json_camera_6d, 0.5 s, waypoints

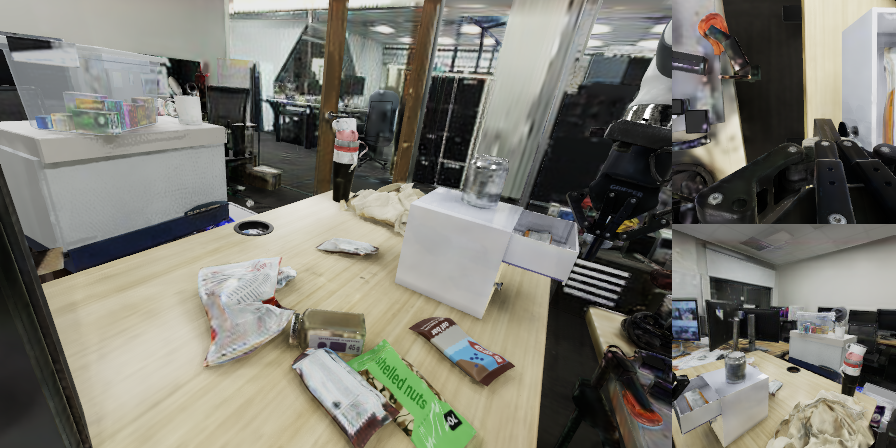R 395 45 506, -34 92 19, -79 -39 47, 0. Camera 334, 10 -92 -39
{"arm": {"position": [0.395, 0.045, 0.506], "rotation": [-0.507, -0.010, -0.862, -0.792, -0.388, 0.471], "gripper": 0.000}}

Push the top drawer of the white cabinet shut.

{"arm": {"position": [0.328, 0.025, 0.544], "rotation": [-0.506, -0.015, -0.862, -0.707, -0.566, 0.425], "gripper": 0.000}}
